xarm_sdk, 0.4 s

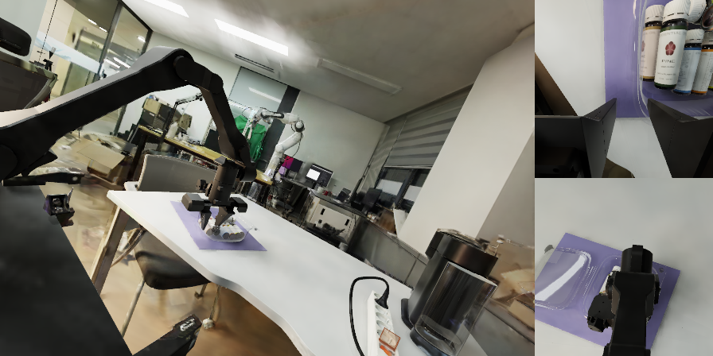R 447 20 50, 11 1 -99, 97 -22 11, 35. Camera -10 -404 305, 83 55 -9, 54 -75 39
arm.set_servo_cartesian([447.1, 20.0, 50.4, 173.9, -2.1, 77.3])
arm.set_gripper_position(348)

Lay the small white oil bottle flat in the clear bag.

arm.set_servo_cartesian([427.6, 11.7, 50.9, 173.7, -2.1, 77.1])
arm.set_gripper_position(358)
